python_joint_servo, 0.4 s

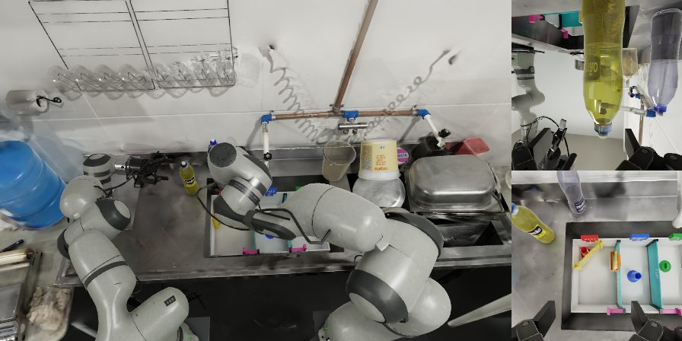R joints 18 -3 26 -123 -14 132 51, 444 79 314, 31 0 -95, 0 -100 0, 87. L joints 37 70 -19 -57 -52 67 -53, 626 338 185, -16 -99 1, 99 -16 0, 86. Camera -122 16 1250, 56 -3 -83, -5 -100 0
right.servo_j([0.317, -0.061, 0.459, -2.140, -0.236, 2.303, 0.893])
right.gripper.move(0.087)
left.servo_j([0.652, 1.230, -0.331, -0.996, -0.906, 1.162, -0.930])
left.gripper.move(0.086)

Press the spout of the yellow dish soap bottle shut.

right.gripper.move(0.088)
left.servo_j([0.683, 1.119, -0.330, -1.140, -0.911, 1.173, -0.903])
